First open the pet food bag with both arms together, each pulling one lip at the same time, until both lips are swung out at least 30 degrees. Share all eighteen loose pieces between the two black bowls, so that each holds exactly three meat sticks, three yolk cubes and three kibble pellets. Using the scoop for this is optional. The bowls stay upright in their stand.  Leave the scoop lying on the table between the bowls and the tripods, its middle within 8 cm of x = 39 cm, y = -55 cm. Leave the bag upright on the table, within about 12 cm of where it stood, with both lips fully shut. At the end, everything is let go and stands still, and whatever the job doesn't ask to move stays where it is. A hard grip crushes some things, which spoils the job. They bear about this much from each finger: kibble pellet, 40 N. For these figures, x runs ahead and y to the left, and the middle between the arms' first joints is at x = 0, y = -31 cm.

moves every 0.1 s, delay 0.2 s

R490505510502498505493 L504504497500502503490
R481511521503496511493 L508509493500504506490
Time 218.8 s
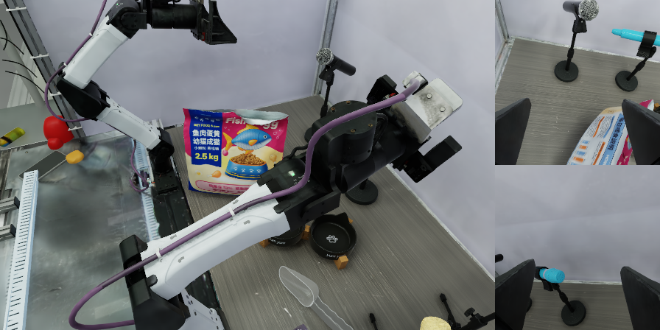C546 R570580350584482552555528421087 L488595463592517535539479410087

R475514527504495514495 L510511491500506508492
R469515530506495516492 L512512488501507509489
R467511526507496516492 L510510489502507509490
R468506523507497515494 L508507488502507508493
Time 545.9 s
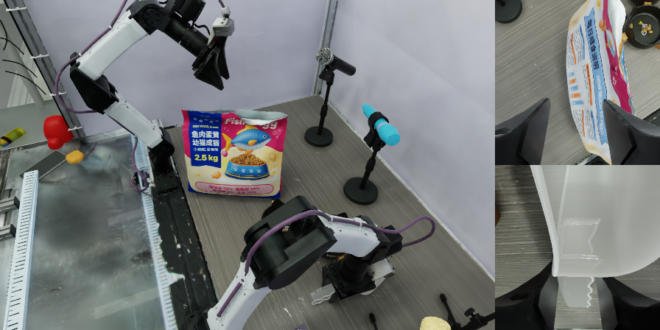C546 R553709335500600502531502405041 L485621446579559482480498402050

R500451504
R499437510504497493500
R502428517509494485500
R498431524513491478509
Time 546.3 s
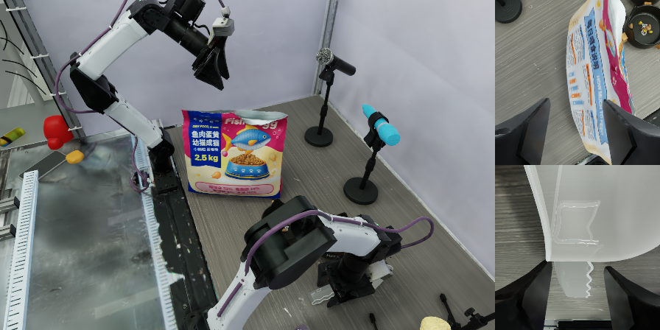C546 R551706334495600500531501405054 L485621446579559482480498402050

R494439528514488476509
R489451529514487476511
R489458530514486477505
R493459533516486475508
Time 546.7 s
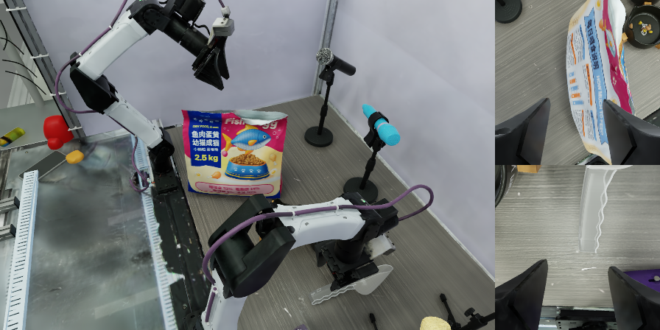C546 R548687338512599508538503407063 L485621446579559482480498402050

R496456535517485473506
R497454536518485472509
R497453537518485472506
R497452538518485472508
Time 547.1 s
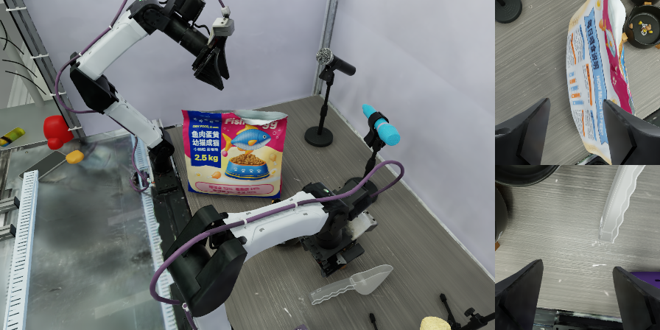C546 R541678344527594520550504413072 L485621446579559482480498402050

R497452537518486472505
R497450536518486471508
R498448535518487470506
R503457528515491476500
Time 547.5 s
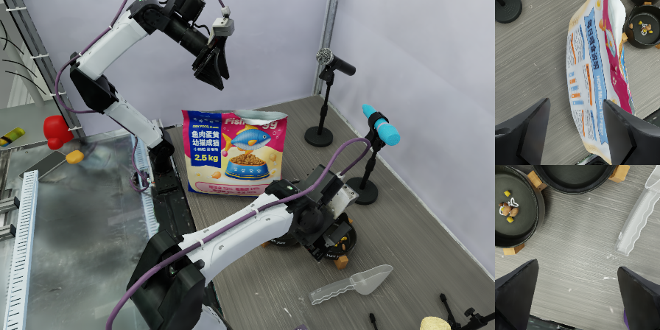C546 R536668352540583538563505422082 L485621446579559482480498402050

R509467520511495482500
R512477513508498488500
R511482510506499491500
R509484510506499492500
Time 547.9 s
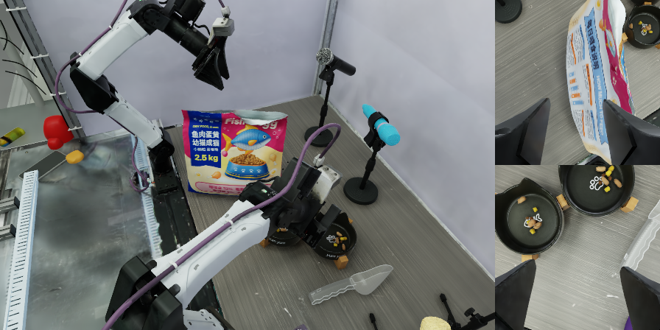C546 R533661358549572549570502428086 L485621446579559482480498402050

R509483510506499492500
R508484509505499493500
R506487507504499494500
R503490505503499496500
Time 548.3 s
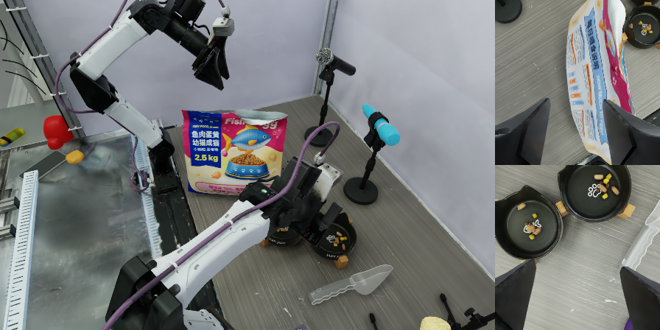C546 R534660359551570551570501429086 L485621446579559482480498402050

R502492503503499497500
R500495501
R500498500
hold
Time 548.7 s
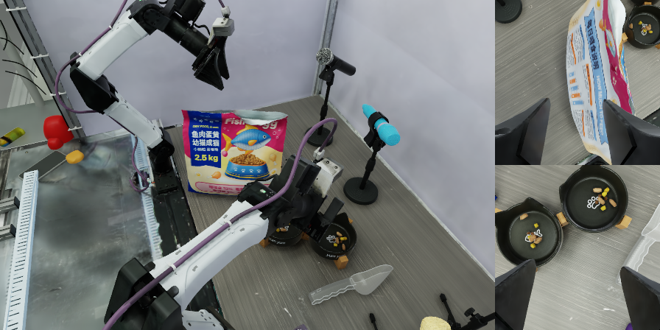C546 R536657360553566553571500429086 L485621446579559482480498402050

R499503500
R499503500
R499503500
R499503500
R499503500
R499503499
R500503499
R500503499
R500503499
R500502499
R500502499
R500502499
R499502499
hold
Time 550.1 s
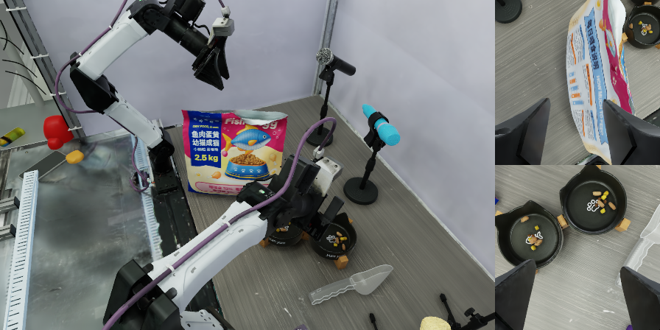C546 R536656360554565554571500429086 L485621446579559482480498402050

hold
hold
hold
hold
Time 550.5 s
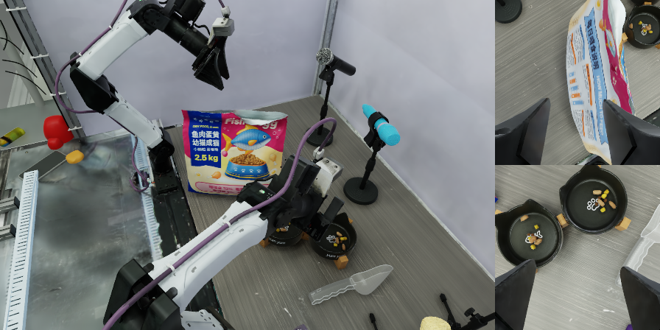C546 R536657360554565553571500429086 L485621446579559482480498402050

done
